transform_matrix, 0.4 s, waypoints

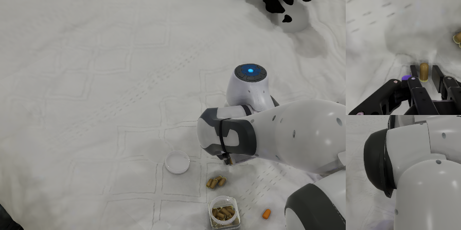R 661 -262 23, 0 0 -100, 29 96 0, 26. Camera 268 243 1011, 49 -37 -79, -61 -80 0
matrix: -0.958 0.288 0.003 0.661 0.288 0.958 0.001 -0.262 -0.003 0.001 -1.000 0.023; gripper: 0.026

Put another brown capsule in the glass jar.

matrix: -0.958 0.286 0.003 0.661 0.286 0.958 0.001 -0.261 -0.002 0.002 -1.000 0.023; gripper: 0.000
